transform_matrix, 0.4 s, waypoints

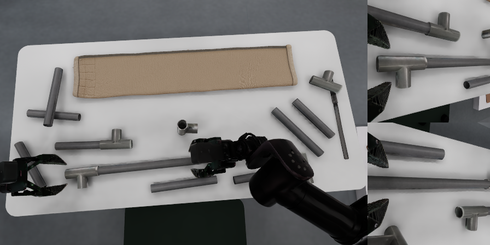R 373 -9 48, -5 53 -85, 100 9 0, 54. L 336 387 48, 5 -64 -77, -99 -11 3, 58. Camera 318 39 842, 22 -3 -97, -2 -100 3
right matrix: -0.075 0.996 -0.046 0.373 0.845 0.088 0.528 -0.009 0.530 0.001 -0.848 0.048; gripper: 0.054
left matrix: 0.104 -0.993 0.054 0.336 -0.763 -0.114 -0.637 0.387 0.639 0.025 -0.769 0.048; gripper: 0.058

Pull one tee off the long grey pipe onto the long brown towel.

right matrix: -0.069 0.997 -0.045 0.372 0.847 0.082 0.526 -0.002 0.528 -0.002 -0.850 0.020; gripper: 0.049
left matrix: 0.102 -0.993 0.054 0.336 -0.759 -0.113 -0.641 0.378 0.643 0.024 -0.766 0.023; gripper: 0.054
